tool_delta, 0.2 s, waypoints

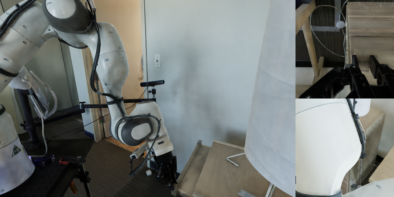R 78 491 444, 28 94 -18, 55 0 84, 24. Camera 475, -1 29 96, 100 4 0

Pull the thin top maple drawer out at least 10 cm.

R547501483500500500477
